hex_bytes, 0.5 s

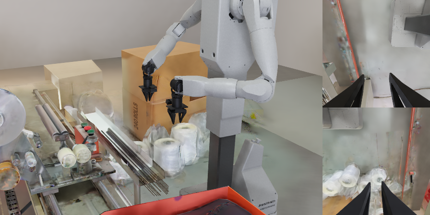R -87 727 2144, 0 100 0, -91 0 -41, 18. L 86 725 1760, 0 100 0, 91 0 41, 42. Base. Camera 965, 0 34 94, 100 0 0

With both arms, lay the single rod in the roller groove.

800800800800800800CEA80080080080080080089394580981B
